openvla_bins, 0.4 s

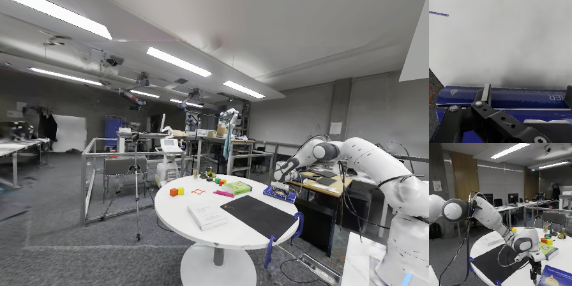R 584 490 1238, 5 98 19, -80 -8 60, 88. Camera 547, 8 -99 -7

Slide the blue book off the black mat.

128 128 128 128 128 128 254
